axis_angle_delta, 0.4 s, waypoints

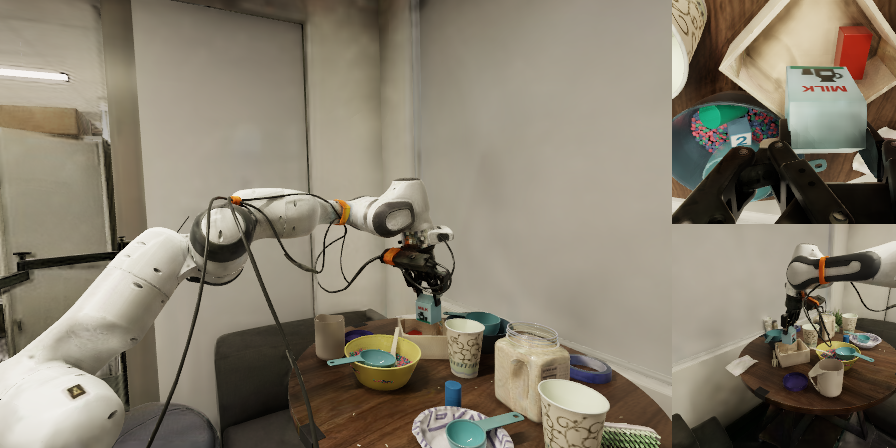R 790 135 134, 26 7 -96, -24 97 0, 51. Camera 181 -563 406, 43 90 -6, 90 -43 -2

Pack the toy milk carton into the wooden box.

position: -1.9 -0.4 -1.7; rotation: 0.96 -0.02 0.27 0.2; gripper: 1.1
